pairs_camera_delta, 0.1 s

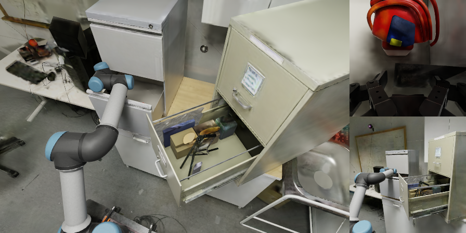R -333 -58 1245, 27 76 59, -31 65 -69, 70. Camera 1102, 1 -61 -79

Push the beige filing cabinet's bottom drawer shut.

position x=-9 y=-50 z=-50 rotation rx=+6.1 ry=+0.4 rz=-3.0 grip=-5
